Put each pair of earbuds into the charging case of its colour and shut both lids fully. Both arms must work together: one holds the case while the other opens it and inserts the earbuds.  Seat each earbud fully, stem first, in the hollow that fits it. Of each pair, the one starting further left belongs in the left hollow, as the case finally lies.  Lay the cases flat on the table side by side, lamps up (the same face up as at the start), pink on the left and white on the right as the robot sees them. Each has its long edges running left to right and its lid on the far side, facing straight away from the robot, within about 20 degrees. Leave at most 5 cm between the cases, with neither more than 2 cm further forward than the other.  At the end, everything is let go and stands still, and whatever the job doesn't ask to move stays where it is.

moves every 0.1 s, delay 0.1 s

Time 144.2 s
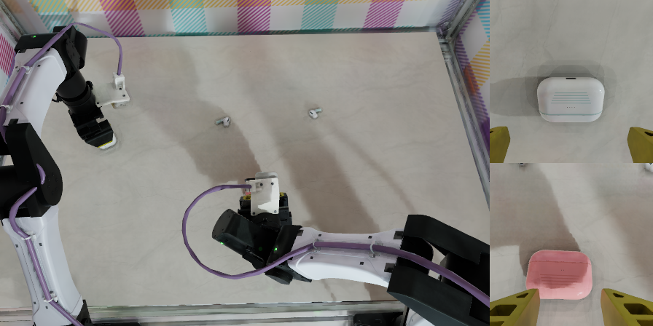C565 R510691322501563577599488508040 L417689363499600497550498413080

R516489521480484481500
R514489519479481482500
R514488519478479484500
R513488519477478486500
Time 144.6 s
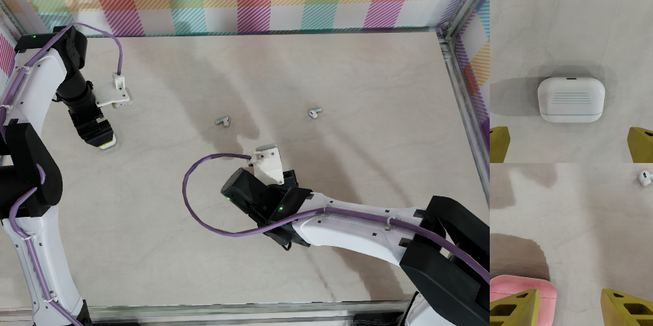C565 R516689331508574567594473519040 L417689363499600497550498413080

R514490519476476488500
R514493519476475489500
R514499518475473491500
R514504517474472492500
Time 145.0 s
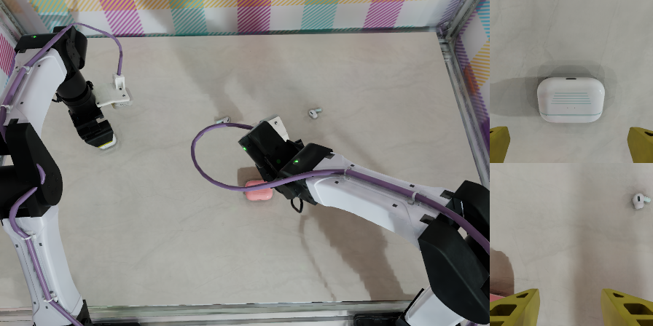C565 R521684339508583556588468536040 L417689363499600497550498413080

R514506516475470495500
R513504517476470498500
R513503517477469502500
R511503518479468505500
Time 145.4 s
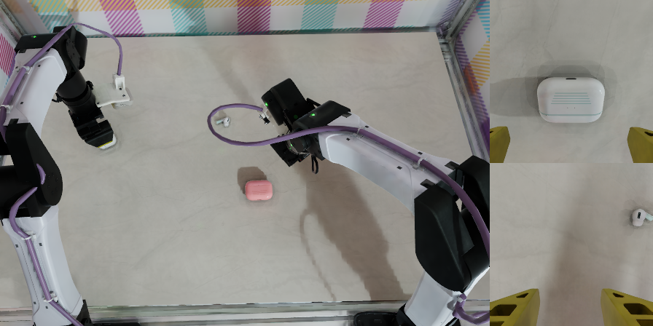C565 R528684350505593538574471561040 L417689363499600497550498413080

R511504517481467508500
R510505516482466510500
R509506517485466513500
R508506517487466515500
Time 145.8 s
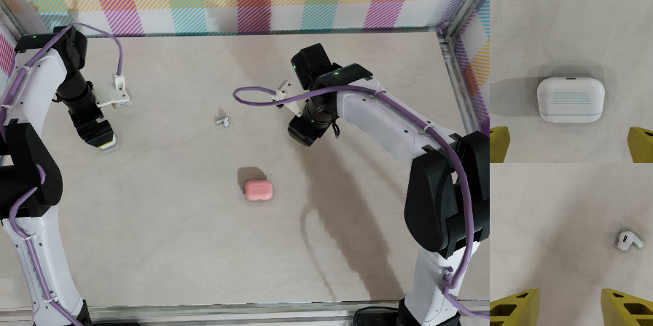C565 R535685360495597524558483580040 L417689363499600497550498413080

R508506516489466518500
R507505516492467519500
R501502506494474517500
R499500503495476517500
